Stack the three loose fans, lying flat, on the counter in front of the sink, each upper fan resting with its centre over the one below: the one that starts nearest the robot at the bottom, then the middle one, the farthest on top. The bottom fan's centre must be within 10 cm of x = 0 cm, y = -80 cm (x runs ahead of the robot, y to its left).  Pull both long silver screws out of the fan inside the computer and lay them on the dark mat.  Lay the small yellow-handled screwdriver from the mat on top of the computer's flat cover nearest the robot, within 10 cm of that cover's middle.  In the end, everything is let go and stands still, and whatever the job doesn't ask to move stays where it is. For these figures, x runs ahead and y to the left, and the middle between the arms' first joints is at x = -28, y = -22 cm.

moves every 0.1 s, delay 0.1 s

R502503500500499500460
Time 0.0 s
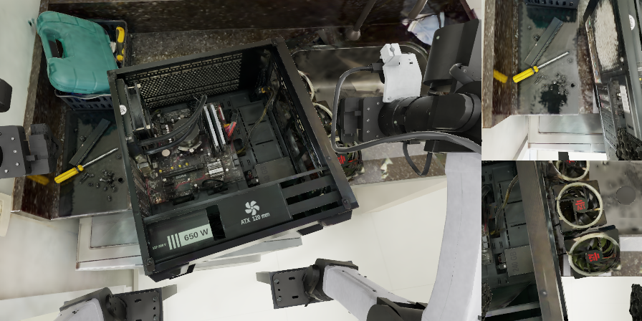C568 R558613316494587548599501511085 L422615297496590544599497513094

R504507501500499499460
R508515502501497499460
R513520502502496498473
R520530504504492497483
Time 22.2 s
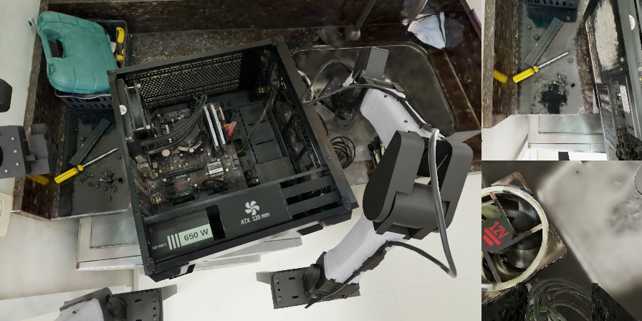C568 R568676365495587550581532451044 L422615297496590544599497513094

R503501521506515498500
R508495518507512497500
R511494515506509496500
R511495514505507496500
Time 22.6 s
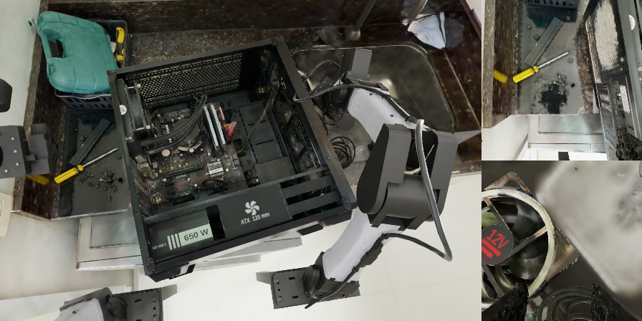C568 R566678367498586551577534445044 L422615297496590544599497513094

R510495513505506496500
R509495513505506496500
R508495511504505496500
R506495509503503497500
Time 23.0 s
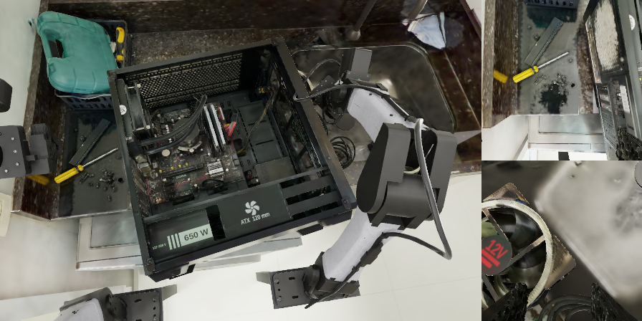C568 R568678369502585552575533443044 L422615297496590544599497513094

R503495507502502498500
R500497504
hold
hold
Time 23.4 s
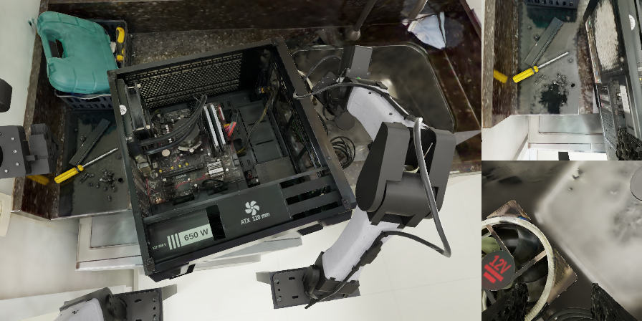C568 R569676371505584554575533442044 L422615297496590544599497513094

hold
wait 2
R499507501
R498512502497499500500
R497518504497499500500
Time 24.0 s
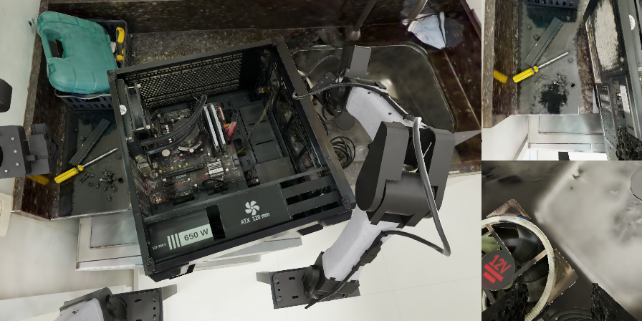C568 R569679371505585553575532442044 L422615297496590544599497513094

R496519506497499499500
R496517505
R496515506
R498513506
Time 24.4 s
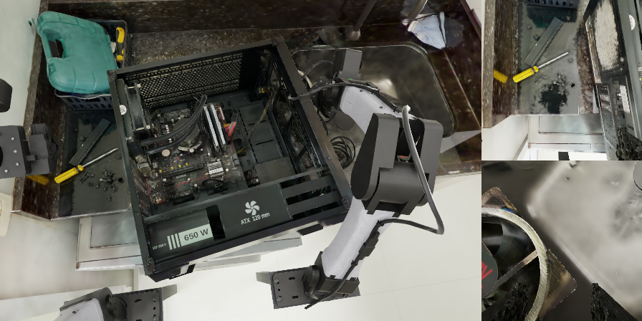C568 R567685372504587550575530442044 L422615297496590544599497513094

R498512507
R499508505
R500504503
hold
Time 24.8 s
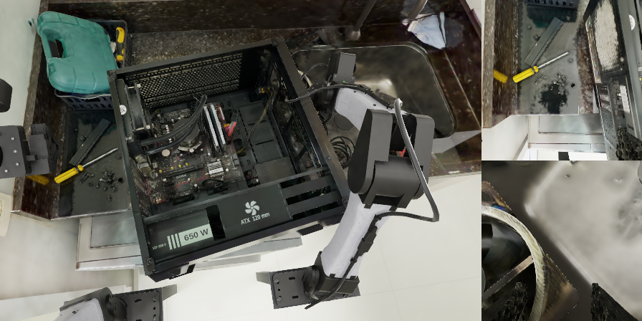C568 R567688374505586551576530442044 L422615297496590544599497513094

hold
hold
hold
hold
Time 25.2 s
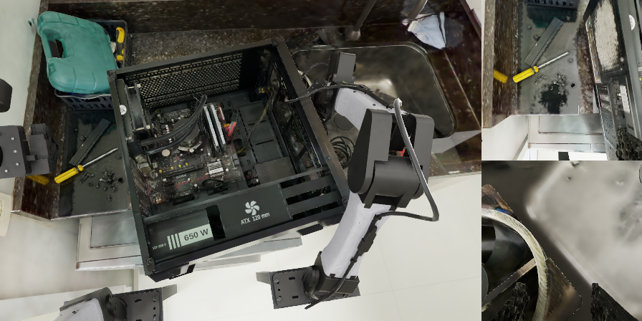C568 R567688374505586551576530442044 L422615297496590544599497513094

R500500499500500500460
R500501499500500500460
R500501498499500500469
R499501498499500501469
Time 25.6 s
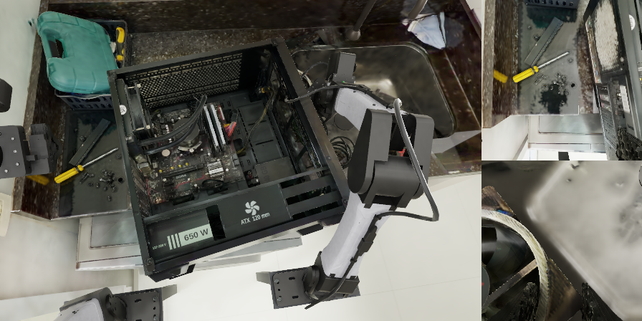C568 R567688374506586552575530442032 L422615297496590544599497513094

R499501498499500501469
R502494503502500501490
R505488508505500502490
R510477512507499501490
R512466516509499500490
R522449515509499496490
R529433513508498492490
R544428499507497487490
